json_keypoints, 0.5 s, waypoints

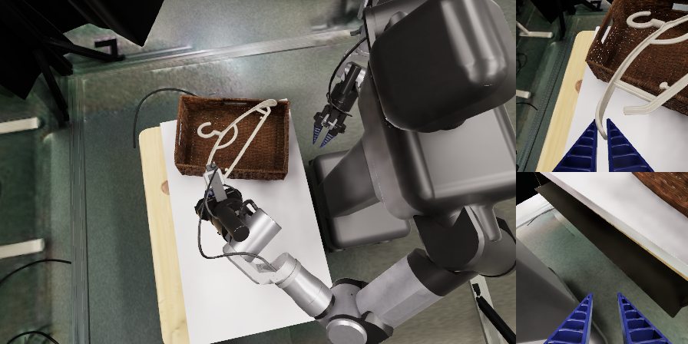R 56 -187 -17, 49 63 -61, 76 -65 -5, 29. L 458 -20 269, 33 -61 -72, -94 -24 -23, 12. Camera 356 169 1186, -4 -23 -97, -98 18 0
{"right": {"points": [-3.3, -262.3, 55.4, 37.2, -171.4, -15.9, 74.2, -203.1, -18.6]}, "left": {"points": [418.1, 53.1, 355.5, 443.3, -24.0, 265.6, 473.3, -16.2, 273.0]}}

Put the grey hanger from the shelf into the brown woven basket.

{"right": {"points": [-3.3, -262.5, 55.3, 37.5, -171.8, -16.1, 74.1, -203.1, -18.7]}, "left": {"points": [442.3, 25.1, 358.2, 475.0, -55.2, 274.7, 493.7, -51.5, 280.8]}}
